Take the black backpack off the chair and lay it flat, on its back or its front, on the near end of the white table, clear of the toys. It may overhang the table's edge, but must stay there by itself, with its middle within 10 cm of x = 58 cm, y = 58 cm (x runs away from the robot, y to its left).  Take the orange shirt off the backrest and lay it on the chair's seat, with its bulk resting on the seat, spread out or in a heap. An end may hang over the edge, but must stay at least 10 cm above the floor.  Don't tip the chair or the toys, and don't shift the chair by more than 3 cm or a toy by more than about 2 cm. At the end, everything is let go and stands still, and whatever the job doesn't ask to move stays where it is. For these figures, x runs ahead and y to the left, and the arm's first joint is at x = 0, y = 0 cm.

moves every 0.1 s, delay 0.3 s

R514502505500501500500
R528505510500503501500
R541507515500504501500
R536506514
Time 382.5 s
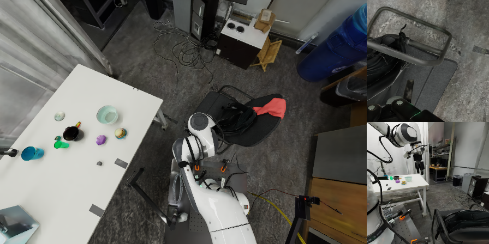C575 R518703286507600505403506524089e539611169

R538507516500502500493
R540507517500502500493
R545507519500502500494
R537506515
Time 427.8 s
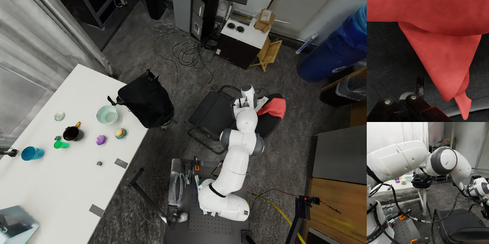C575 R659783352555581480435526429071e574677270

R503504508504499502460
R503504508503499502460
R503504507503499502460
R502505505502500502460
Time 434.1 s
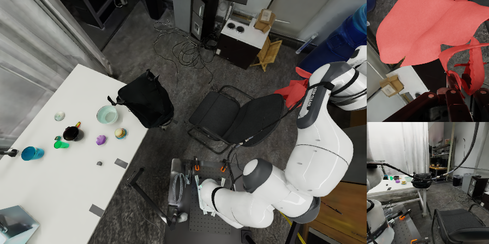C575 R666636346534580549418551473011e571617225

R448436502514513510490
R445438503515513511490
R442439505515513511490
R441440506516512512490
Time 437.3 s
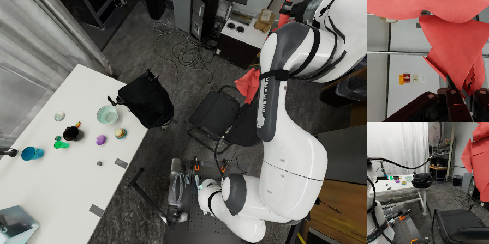C575 R589585373516556581402498521011e554611221

R493491493
R493492493
R495495493
R498498493
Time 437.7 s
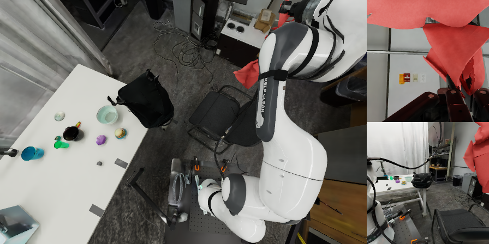C575 R589583373518556581402499522011e554611221

R500501495
R501504496
R501505497
R501504498
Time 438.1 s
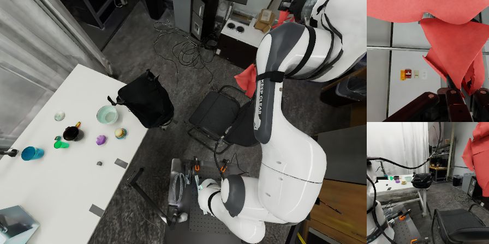C575 R587581372519555581402500522011e553611220

R501503499
R501502499
hold
hold
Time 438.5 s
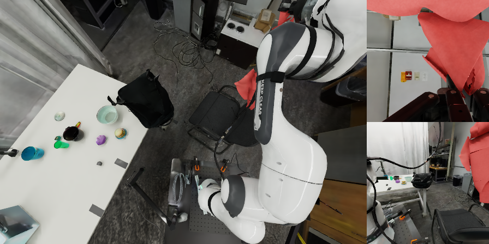C575 R588582371519556581403500522011e553611220

hold
hold
hold
hold
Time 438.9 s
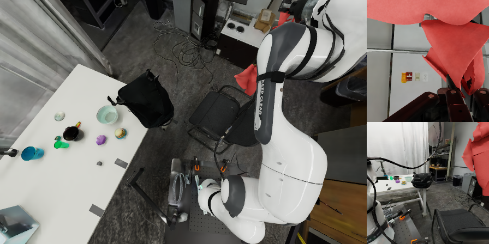C575 R588582371519556581403500522011e553611220

hold
hold
hold
hold
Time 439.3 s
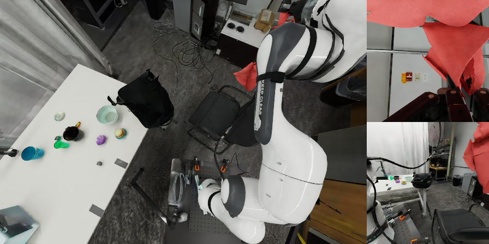C575 R588583371519556581403500522011e553611220

hold
hold
hold
hold
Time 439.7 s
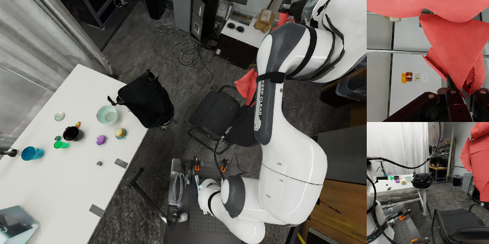C575 R588583371519556581403500523011e553611220

hold
hold
hold
hold
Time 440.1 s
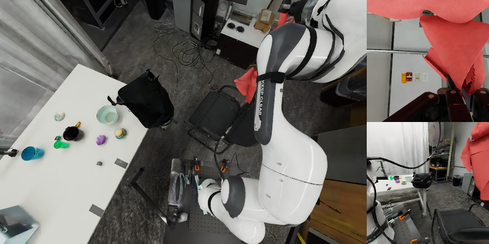C575 R588583371519556581403500523011e553611220

hold
hold
hold
hold
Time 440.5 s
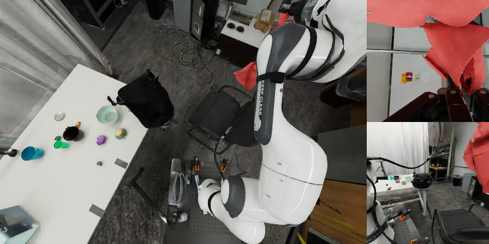C575 R588583371519556581403500523011e553611220

hold
hold
hold
hold
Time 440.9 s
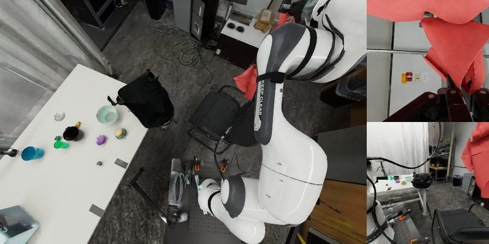C575 R588583371519556581403500523011e553611220

hold
hold
hold
hold
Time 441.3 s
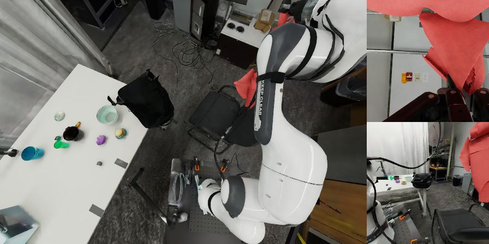C575 R588583371519556581403500523011e553611220

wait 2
R503515503499500501490
R506530505497500501490
R509543507495501501490
R508537504496501501490
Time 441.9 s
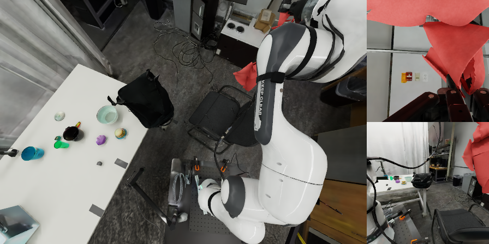C575 R588584372518556581403500522011e553611220

R507537503496501501490
R507538502495501501490
R508543502495501501490
R507535501496500501490
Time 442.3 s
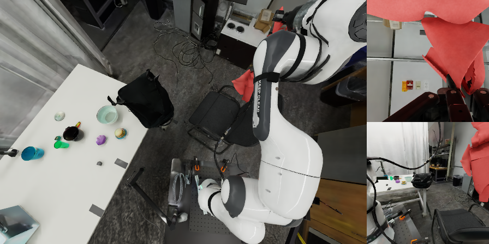C575 R590595374518560578403500523011e553611220

R507536502496500500490
R508538502495500500490
R509543503495501501490
R507535503496501501490
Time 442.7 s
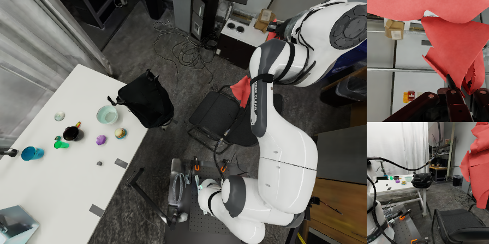C575 R593606376518564575403500524011e554611219

R508536505496501501490
R509538506496500501490
R510543508495500501490
R509535507496500500490
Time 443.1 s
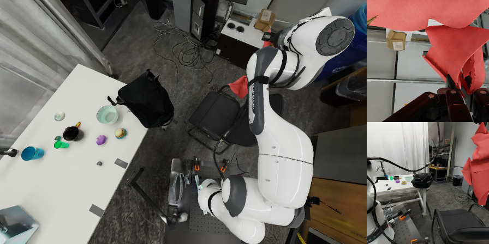C575 R595620377518568571403500524011e554611220

R509536508496501500490
R510537508496501500490
R511542508495501501490
R510534508496501500490
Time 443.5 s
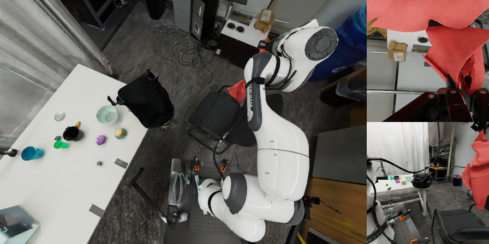C575 R597630378517571568403500525011e555612222

R510536509496501500490
R510537509496500500490
R512542509495500500490
R510534508496500500490
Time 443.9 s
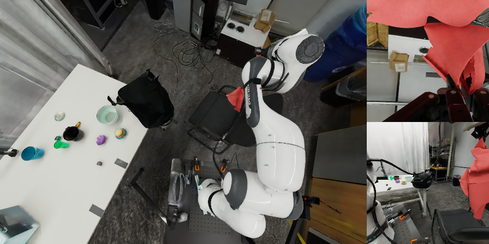C575 R600643380517575564403500525011e556613225

R511536509496501500490
R511538509496501500490
R511542509495501500490
R510534508496501500490
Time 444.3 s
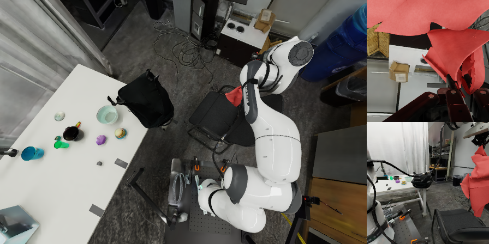C575 R602655382517578561403501526011e558615229

R510536508496501500490
R510538507495500500490
R511542506495500500490
R509534506496500500490
